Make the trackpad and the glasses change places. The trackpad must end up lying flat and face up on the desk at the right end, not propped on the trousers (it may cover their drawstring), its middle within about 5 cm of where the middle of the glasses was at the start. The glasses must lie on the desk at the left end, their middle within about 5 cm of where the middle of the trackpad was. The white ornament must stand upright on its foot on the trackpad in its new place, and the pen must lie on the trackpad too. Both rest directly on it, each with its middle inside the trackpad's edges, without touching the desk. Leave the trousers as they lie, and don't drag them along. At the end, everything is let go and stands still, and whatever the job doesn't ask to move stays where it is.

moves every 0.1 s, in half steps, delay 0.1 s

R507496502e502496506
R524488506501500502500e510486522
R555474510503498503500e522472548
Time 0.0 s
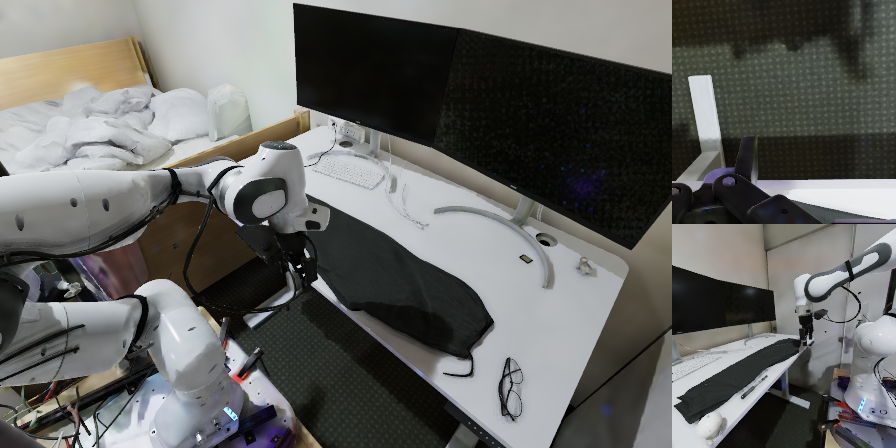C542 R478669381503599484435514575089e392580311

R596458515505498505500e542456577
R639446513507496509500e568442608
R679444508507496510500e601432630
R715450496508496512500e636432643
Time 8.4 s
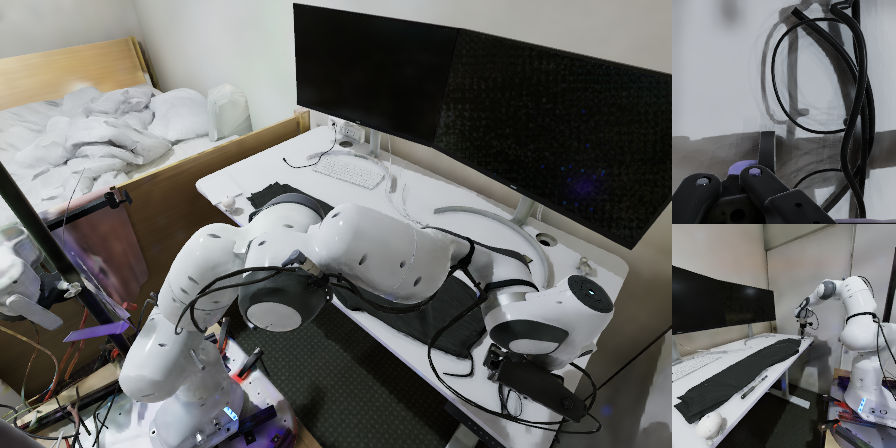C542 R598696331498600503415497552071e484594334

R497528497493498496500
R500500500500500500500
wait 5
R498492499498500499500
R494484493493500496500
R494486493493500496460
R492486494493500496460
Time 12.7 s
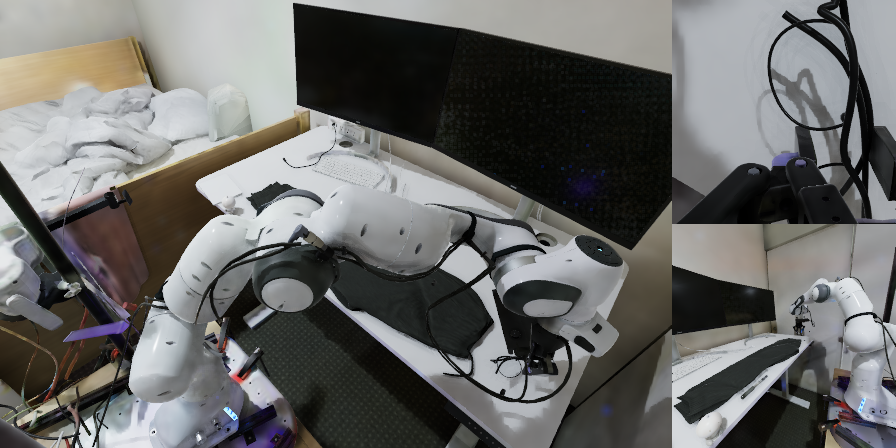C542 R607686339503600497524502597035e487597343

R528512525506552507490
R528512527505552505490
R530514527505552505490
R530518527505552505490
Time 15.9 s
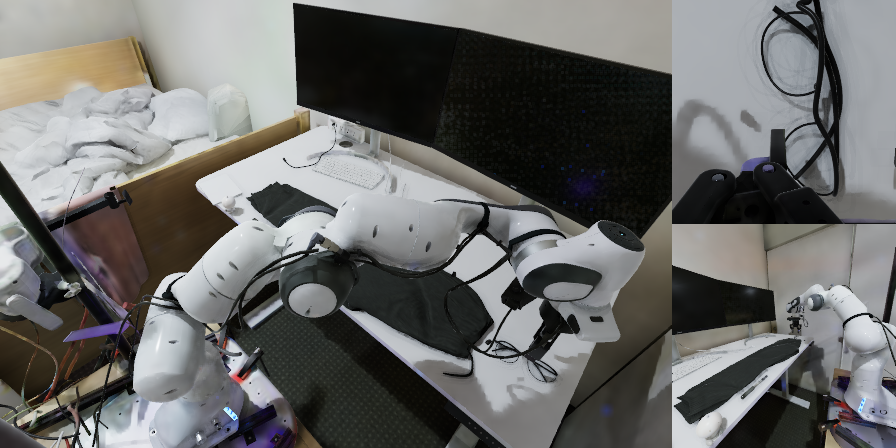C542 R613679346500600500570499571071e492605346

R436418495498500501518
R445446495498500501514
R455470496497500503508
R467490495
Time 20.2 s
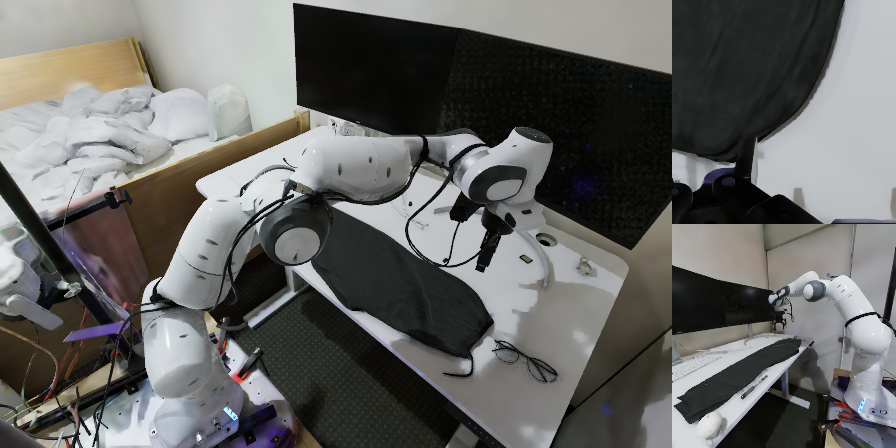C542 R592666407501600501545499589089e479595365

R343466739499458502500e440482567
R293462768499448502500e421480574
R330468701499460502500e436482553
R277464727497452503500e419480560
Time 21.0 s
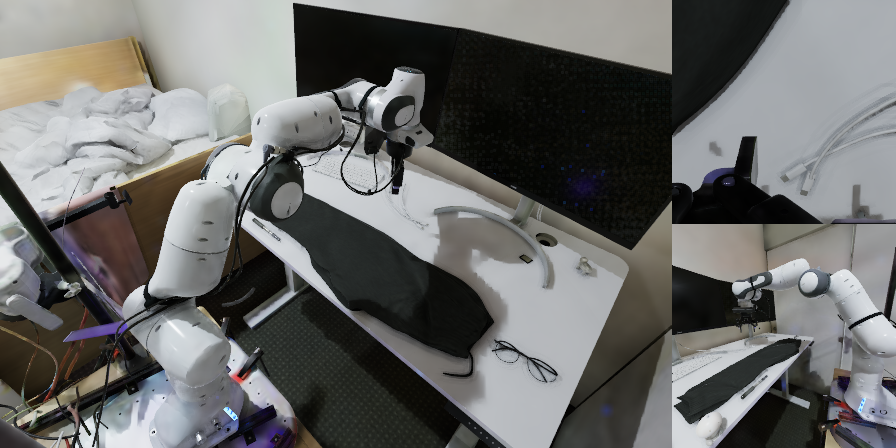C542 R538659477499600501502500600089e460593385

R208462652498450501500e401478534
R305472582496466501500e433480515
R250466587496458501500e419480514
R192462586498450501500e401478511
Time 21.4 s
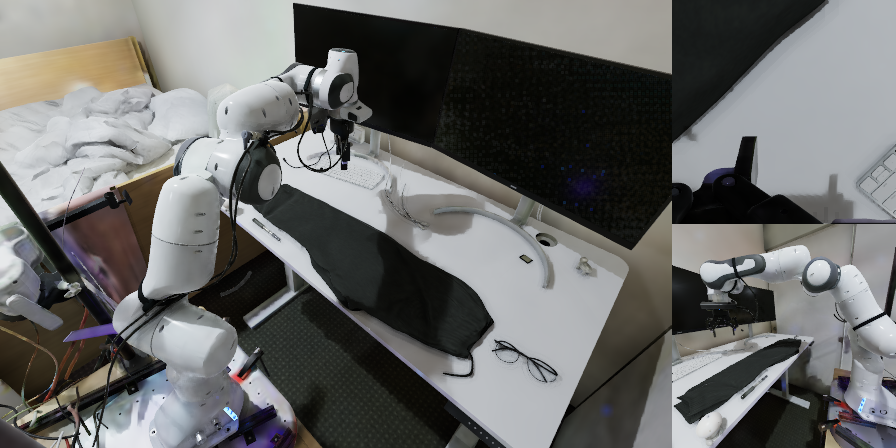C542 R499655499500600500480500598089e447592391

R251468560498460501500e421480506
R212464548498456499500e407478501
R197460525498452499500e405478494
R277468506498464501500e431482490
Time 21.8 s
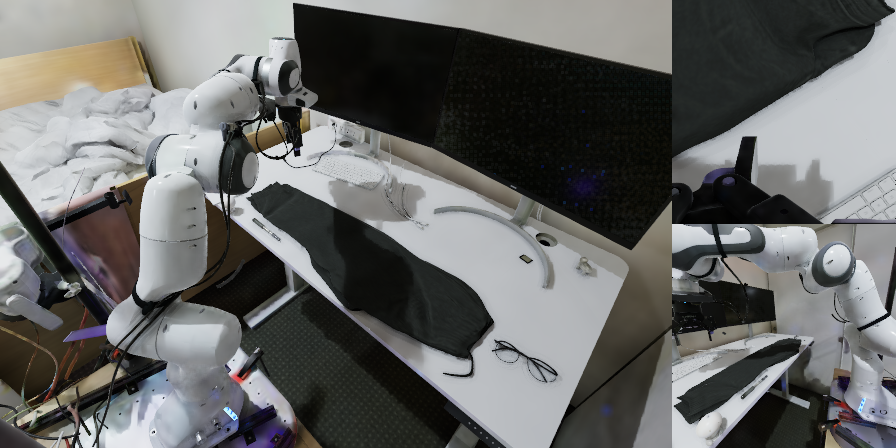C542 R448650513500600501454499589089e433591394

R261468492498462499500e427482485
R262468475498462499500e428482481
R255468463498460499500e428482479
R269468455498464499500e431482476
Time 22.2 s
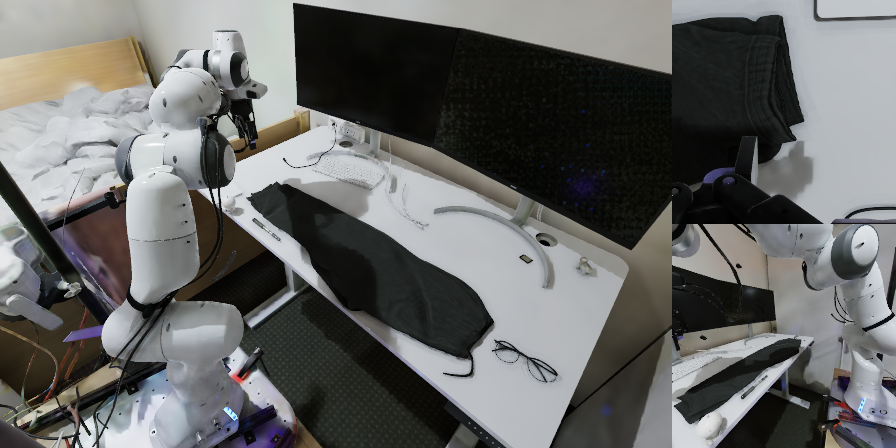C542 R416647513500600501440499580089e423590393

R318472451498470499500e445484476
R387478459498480499500e467486478
R450486468498488499500e487488483
R487490477498494501500
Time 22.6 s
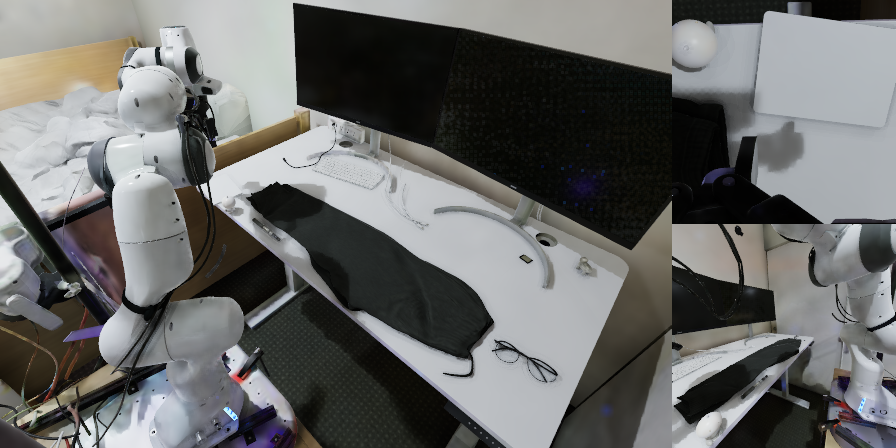C542 R391644509501600501430499572089e415589392

R501494481
R501494481
R498494480
R497494480
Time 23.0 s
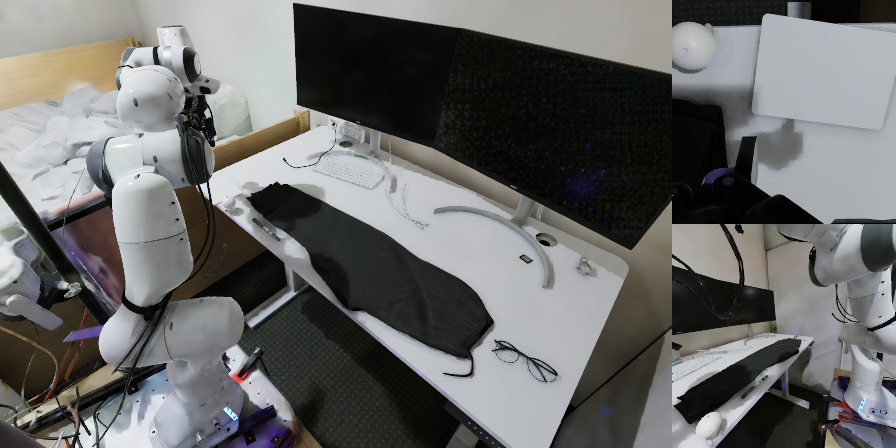C542 R392644509501600501430499572089e415589391

R497494480
R497498482
R498500486
R500502492
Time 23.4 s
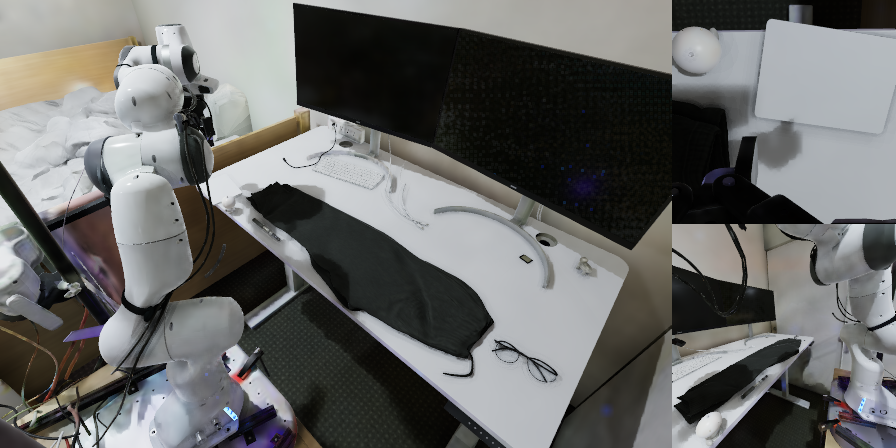C542 R392643507500600501429500571089e415588390

hold
hold
R499502504
R497500505
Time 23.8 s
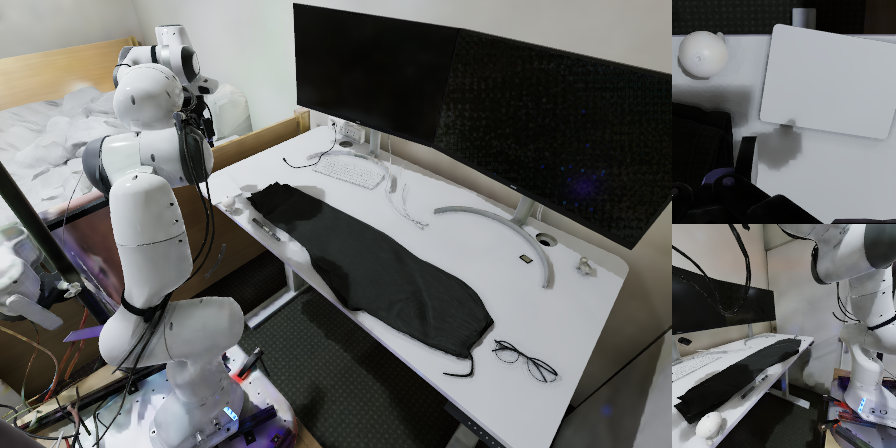C542 R392643506501600500429500570089e415587389

R497500505
R497500505
R497500505
R497500505
R497500505
R497500505
R497500505
R499500504
hold
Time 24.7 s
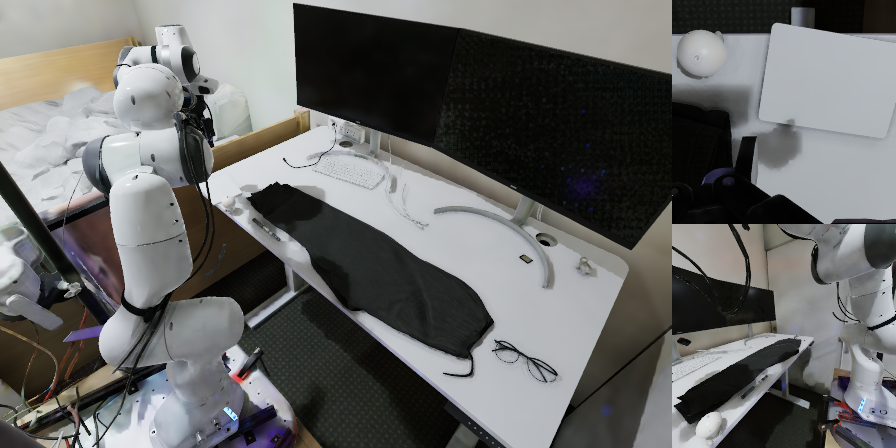C542 R392643506500600500429500570089e415587390

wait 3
R501522512498518501500
R504542522498534499500
R504560530498548499500
R506570536498554499500
R506570538498558499500
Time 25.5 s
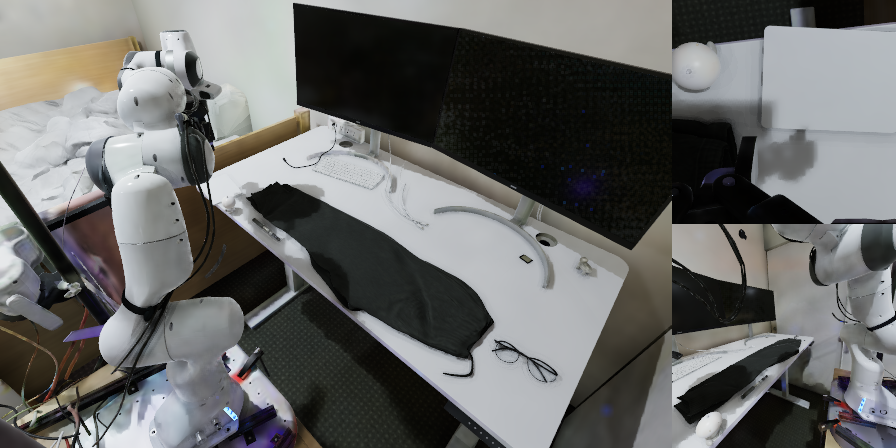C542 R393651509499600499446501584089e415590392

R506568538498558499500
R504562538499558496500
R503560539499558496500
R501560539499558496500
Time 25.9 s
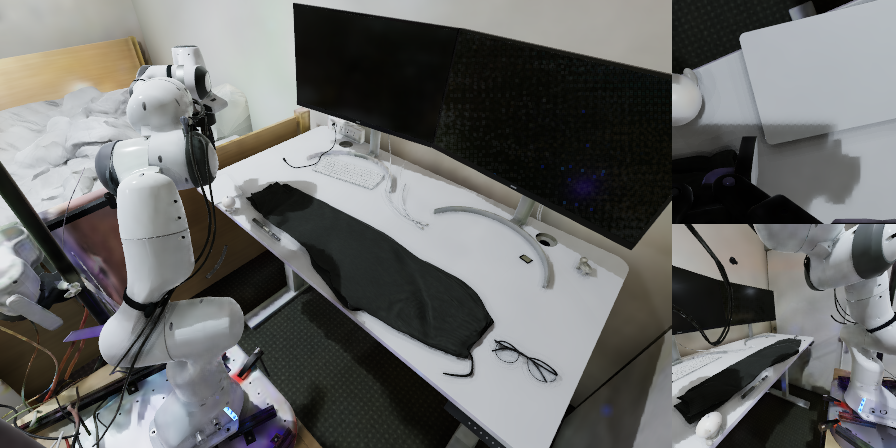C542 R394660513499600498468502595089e415594396

R501562539499558496500
R501562539499558496500
R501562539499560496500
R501564539499560496500
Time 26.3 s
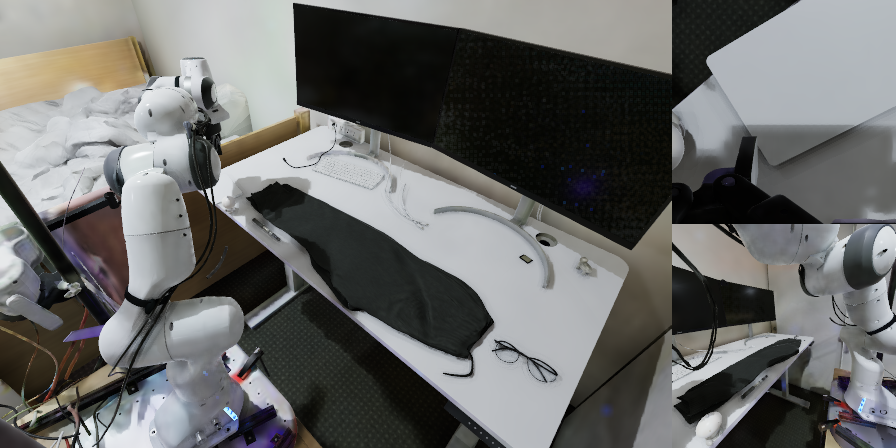C542 R395669518498600497497503600089e414599401

R501566541499558496500
R500570537499552496500
R499568534499544496500
R498560530498536494500
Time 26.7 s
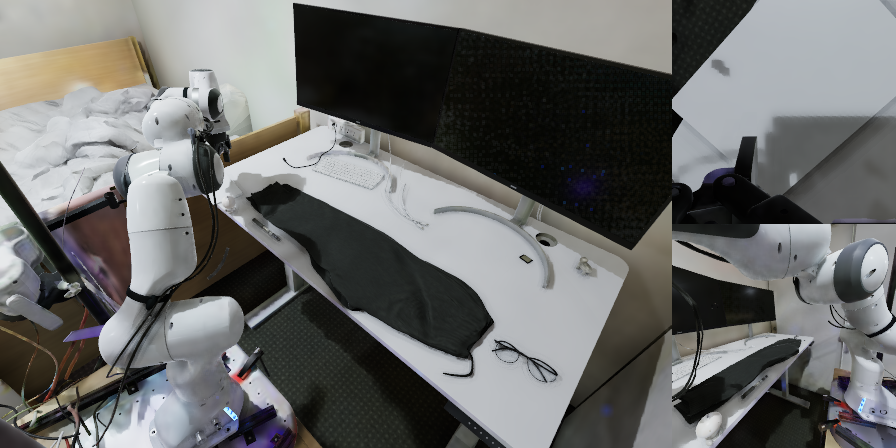C542 R396680522497600496523505597089e413605405

R496538522500524494500
R495530518501516496500
R493526512501510496500
R494524510501508496500
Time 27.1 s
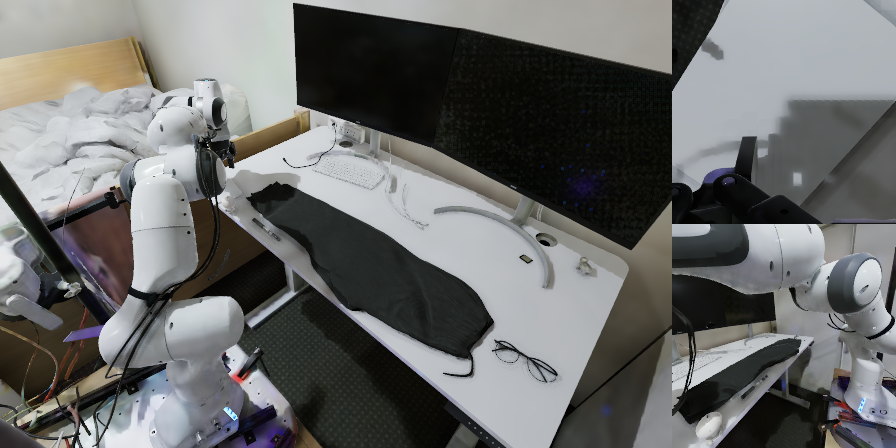C542 R396686524497600495532506595089e413610408

R496524507501506496500
R496522507501506496500
R496522507501506496500
R495522505501506496500
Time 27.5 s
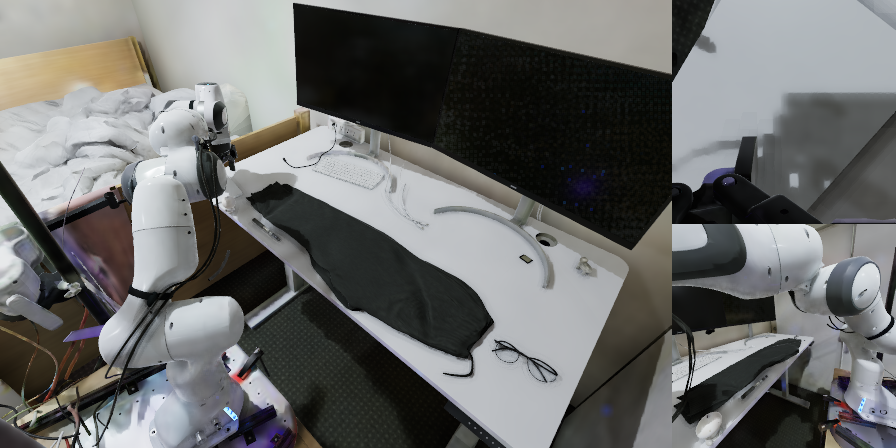C542 R396689524497600495533506594089e412611409

R495522505501506498500
R497516503501506498500
R496510501
R498506499
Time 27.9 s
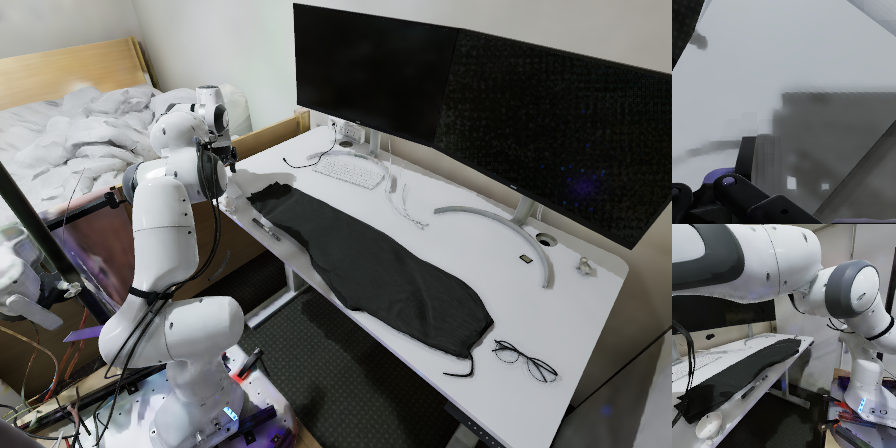C542 R396691525497600496535505594089e412612409

R498504499
R498504499
R498504499
R497504497
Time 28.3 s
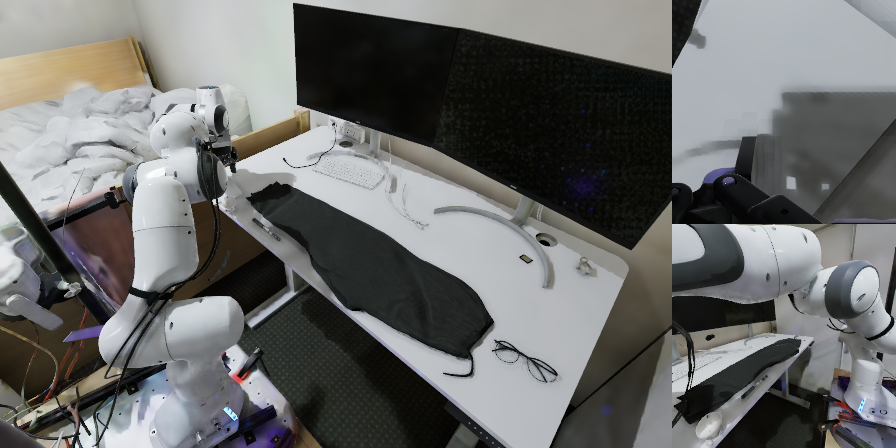C542 R396692525497600496535505593089e412612409

R498504499
hold
hold
hold
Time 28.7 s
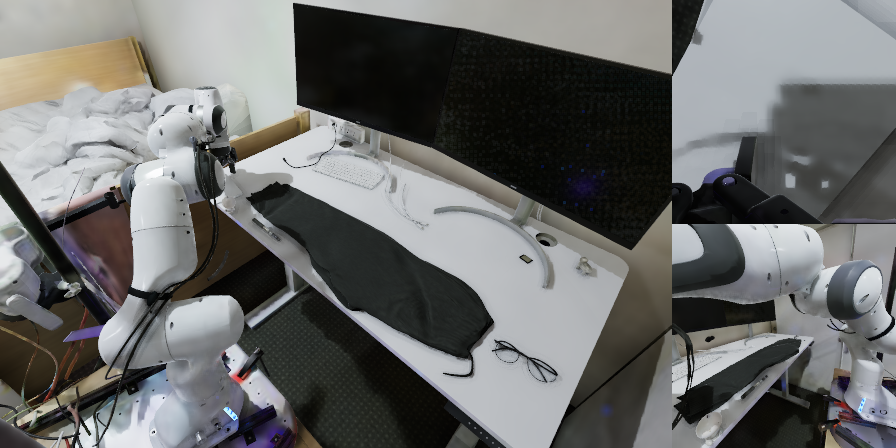C542 R395692525498600496536505593089e411612409

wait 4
R498512501
R498524501
R497534503
R497540503
R497528503
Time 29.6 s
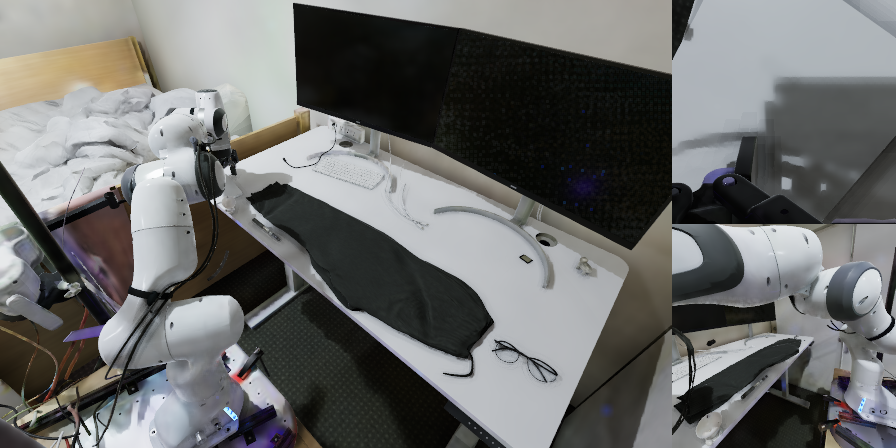C542 R396696525498600496537505593089e411613409

R496516501
R500500500
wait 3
R494500502500490500500
R488500503500480500500
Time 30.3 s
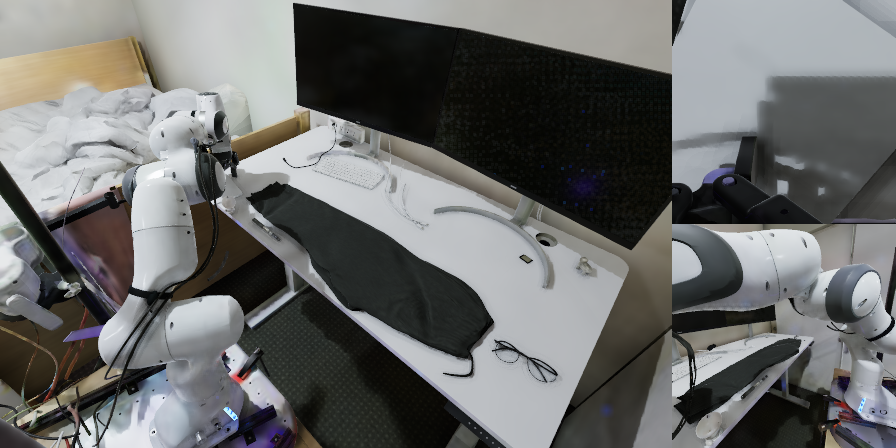C542 R396697526498600496536505593089e411614410

R487502504500472500500
R485504504500468500500
R485506506499466498500
R485508506499464498500
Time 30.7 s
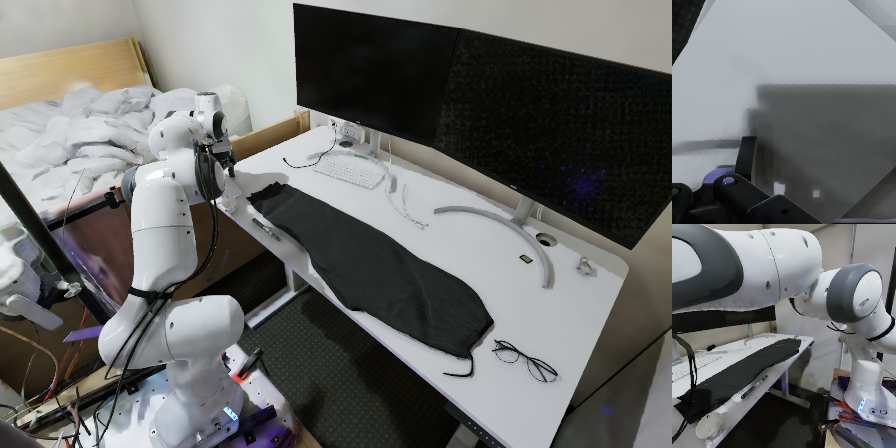C542 R393697526498600496522504597089e410614410

R485510506499462498500
R487510504499462496500
R488514501499462496500
R487514499498462494500
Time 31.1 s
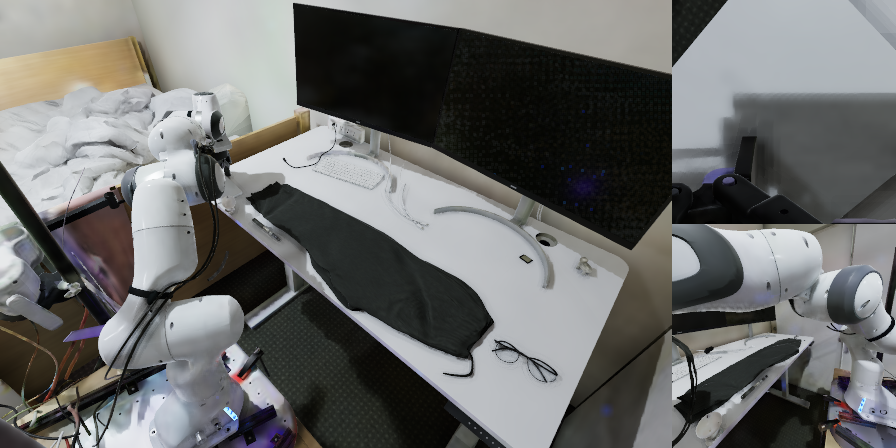C542 R391697526498600496506504600089e410615410

R489516499498460494500
R489520499498460494500
R489520497499460496500
R489522497499462496500
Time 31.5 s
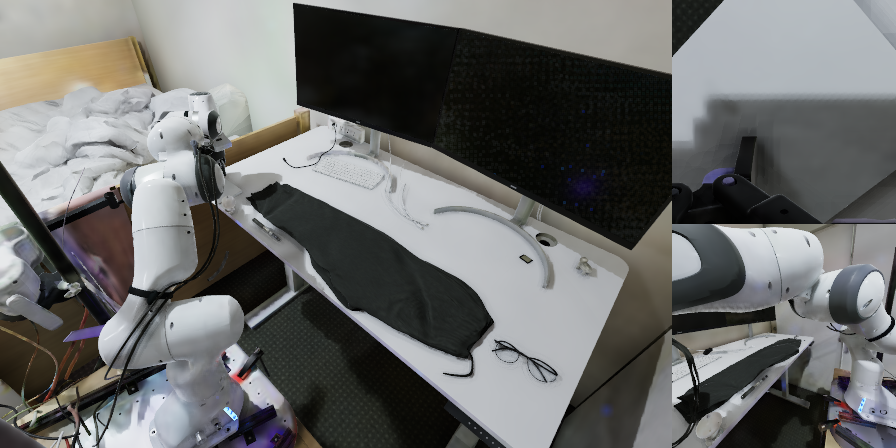C542 R388697526499600497489503599089e409615410

R489526497498460494500
R491528496498460494500
R490530494498460494500
R490524494498460494500
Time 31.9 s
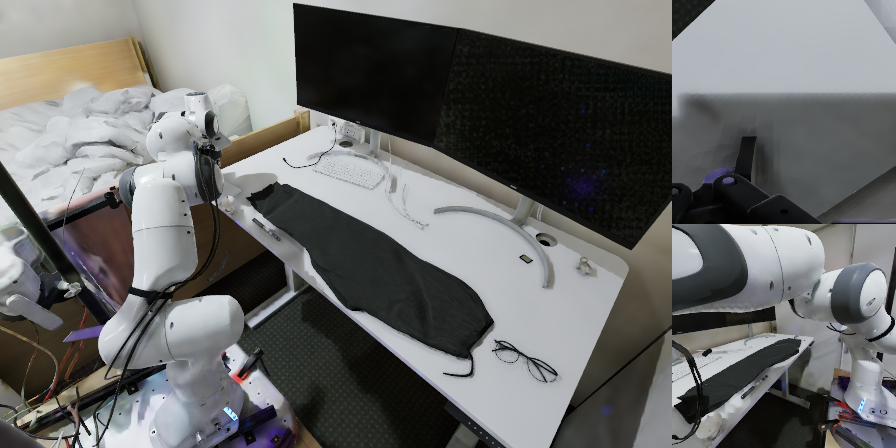C542 R386696525499600497475503597089e409615410

R490524493498460494500
R489524491499460496500
R489522491497460497500
R490524488497460497500
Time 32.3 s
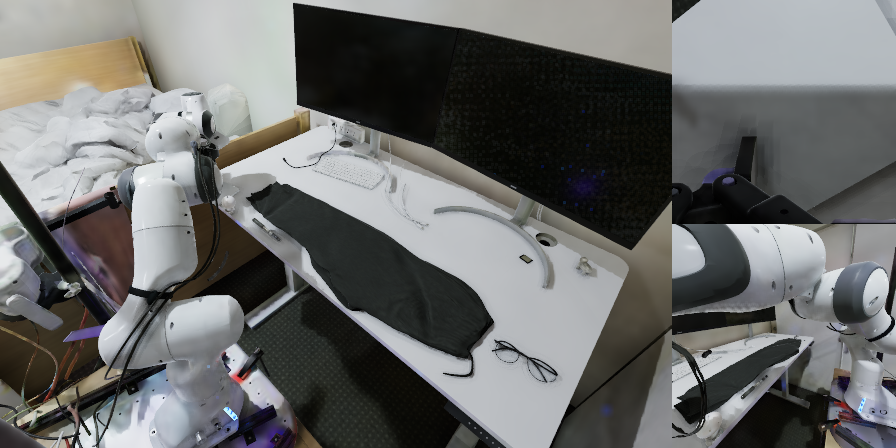C542 R384696525500600497457503590089e408615410

R495526489497470497500
R499526490498480494500
R502524491498486494500
R504520491496490495500
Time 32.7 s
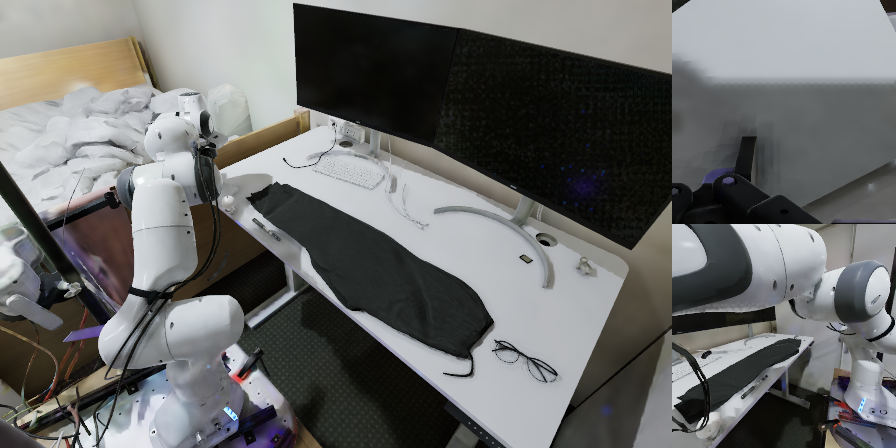C542 R383696525501600497450503587089e408615410

R500500500500500500500
hold
hold
hold
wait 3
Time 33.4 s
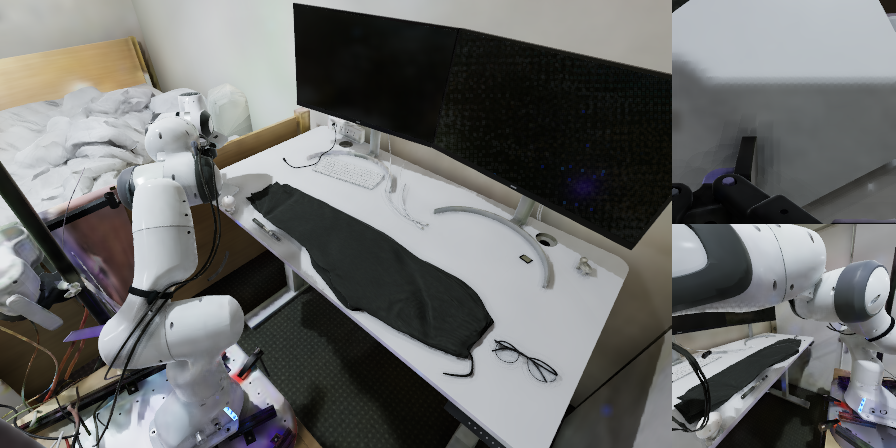C542 R383696525500600497450502587089e408615410

hold
hold
hold
hold
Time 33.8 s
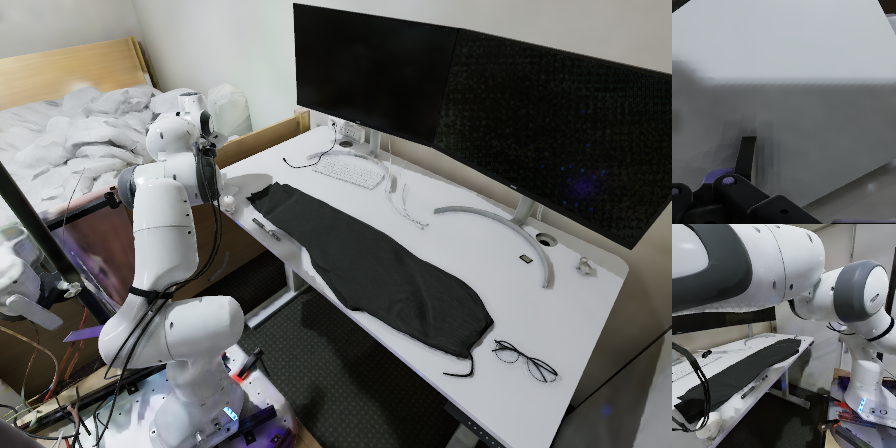C542 R383696525500600497450502587089e409615410

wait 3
R502502499497496497500
R502506499495494495500
R499508496495488495500
R495510495495480497500
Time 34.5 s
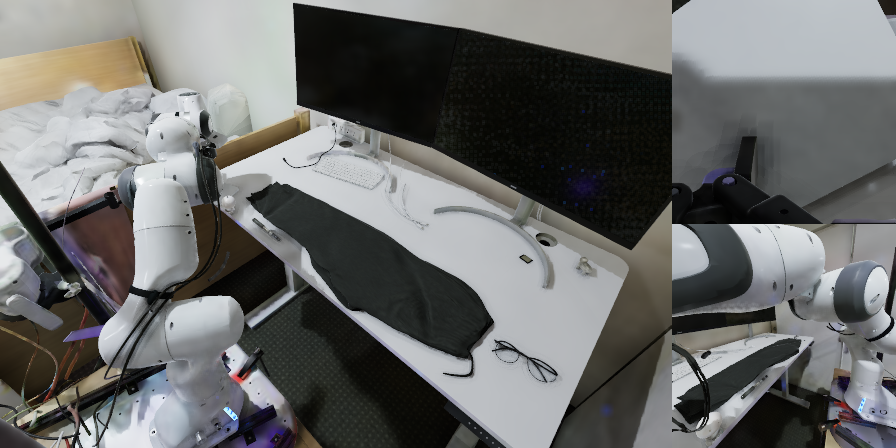C542 R383696525502600497449503586089e408616410

R492512494498474499500
R492512492498470499500
R491514490498468499500
R491512490498466499500
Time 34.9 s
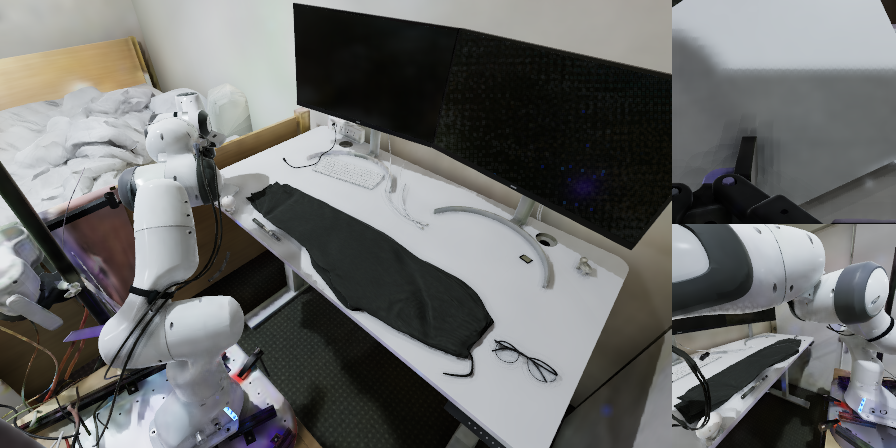C542 R382696524503600497439504579089e408616410

R490514488498466499500
R490516488498468499500
R495516489498476501500
R497514488498484501500
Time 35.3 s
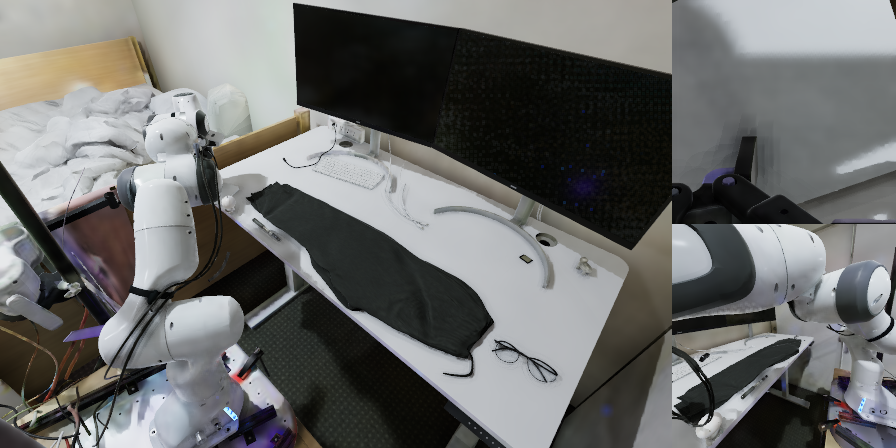C542 R381696524504600497430505572089e408616410

R497516490498490501500
R500516492498492501500
R500500500500500500500
hold
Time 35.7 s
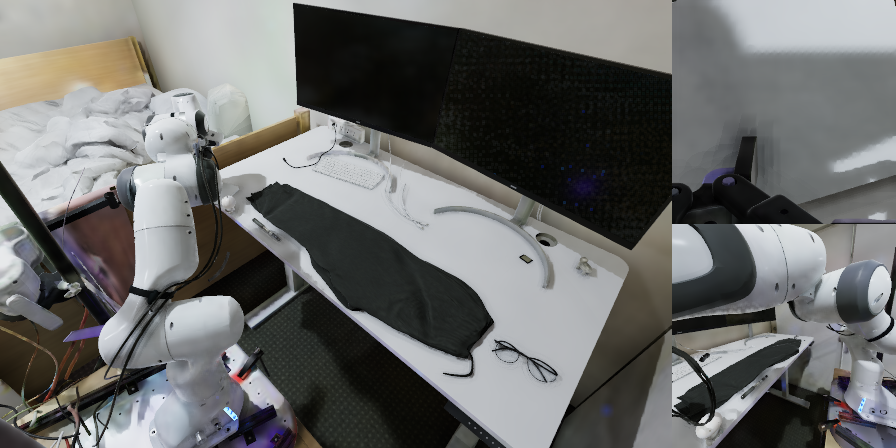C542 R380696524504600497429504570089e408616410

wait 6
R495474504
R490448509
R489422505
R487406499500498500500
R487408483501492502500
R488412464501488502500
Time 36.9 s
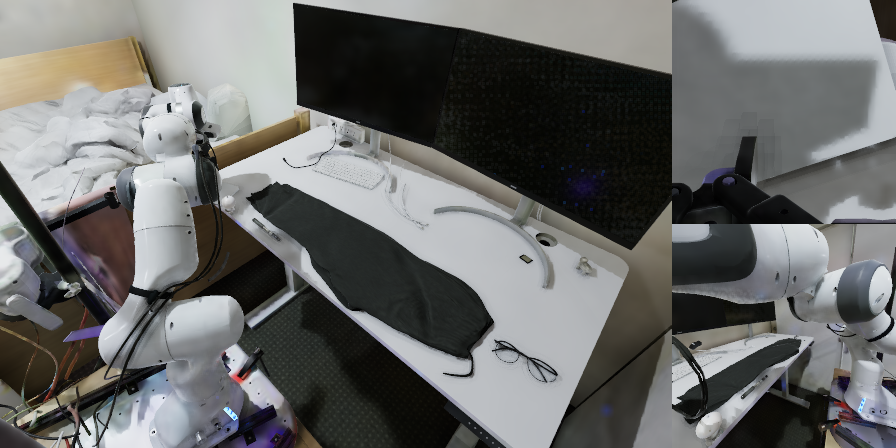C542 R379686525503600499429503570089e408614409

R490416443501482504500
R493418425501480504500
R491428415510486514500
R491438409521492521500
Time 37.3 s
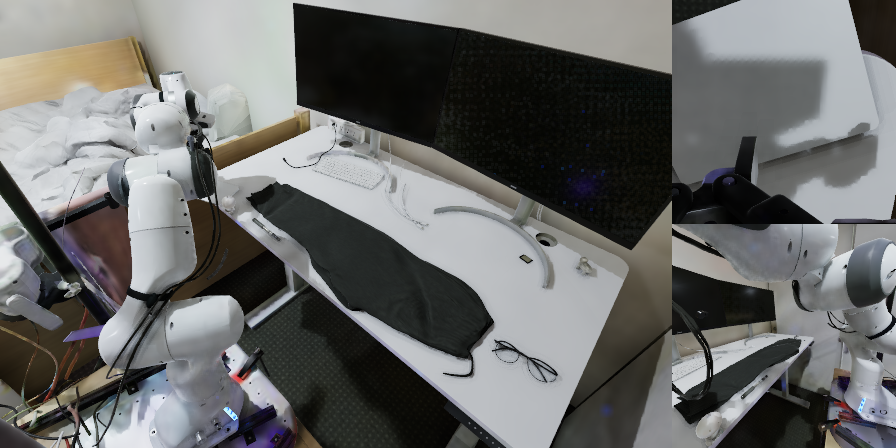C542 R377675521501600503424499566089e409604403

R492456405527500530492
R497474395528504532492
R505502384524508533490
R508524381524510533500
